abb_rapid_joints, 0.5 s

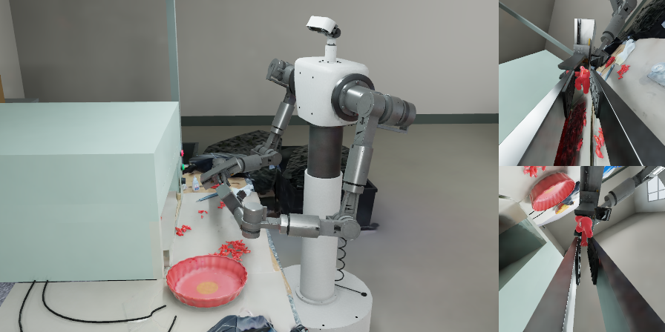R joints 115 -95 -103 -66 96 61 117, 469 66 199, 26 96 8, -86 19 47, 8. L joints -106 -80 111 -84 -106 73 143, 464 101 178, -6 -100 4, -54 0 -84, 18. Camera 953 1673 878, -33 -88 -34, -94 35 0
T_ROB_R: MoveAbsJ [115.4,-94.8,-103.2,-66.0,95.8,61.2,117.2], vmax, fine, tool0;
T_ROB_R: g_MoveTo 8.2;
T_ROB_L: MoveAbsJ [-105.8,-79.8,111.4,-83.5,-105.8,73.1,142.5], vmax, fine, tool0;
T_ROB_L: g_MoveTo 17.7;

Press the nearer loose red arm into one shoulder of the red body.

T_ROB_R: MoveAbsJ [115.5,-94.6,-103.2,-66.1,95.7,61.6,117.6], vmax, fine, tool0;
T_ROB_R: g_MoveTo 23.2;
T_ROB_L: MoveAbsJ [-105.9,-79.9,111.4,-84.0,-105.6,72.8,142.2], vmax, fine, tool0;
T_ROB_L: g_MoveTo 0.0;
